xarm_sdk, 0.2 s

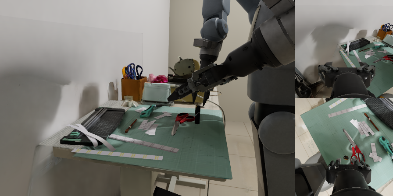R 280 -8 94, 14 20 -97, 85 -53 1, 46. L 306 443 224, 76 -33 -56, -40 -92 0, 103. Camera 257 906 334, 25 -94 -24, -97 -26 0
right.set_servo_cartesian([280.4, -8.3, 93.9, 179.4, -14.0, 58.0])
right.set_gripper_position(376)
left.set_servo_cartesian([305.7, 443.4, 223.7, -179.5, -56.3, -23.9])
left.set_gripper_position(850)

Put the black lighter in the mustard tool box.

right.set_servo_cartesian([280.8, -2.3, 77.7, 180.0, -14.3, 57.6])
right.set_gripper_position(366)
